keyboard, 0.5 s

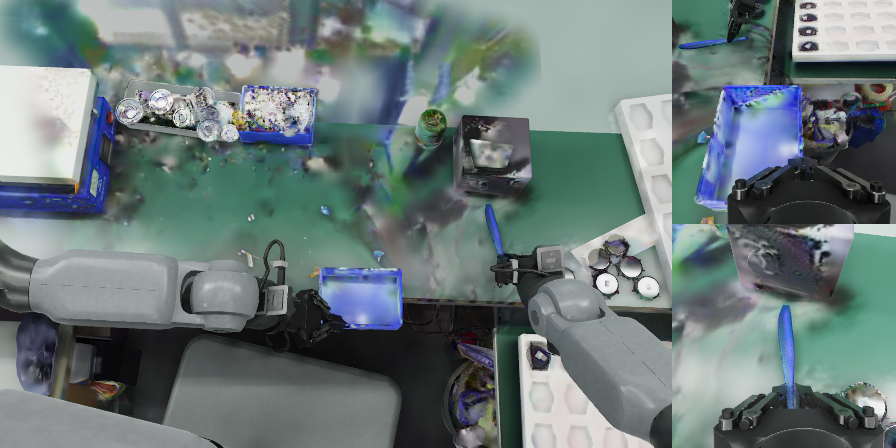R 314 1174 309, -7 87 49, 99 0 14, 11. L 19 1117 170, 64 77 -1, -2 0 -100, 2. Camera 1184, 0 95 30, 100 0 0

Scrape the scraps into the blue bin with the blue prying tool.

R> x11 L> d2 f67 s55 e1 x2
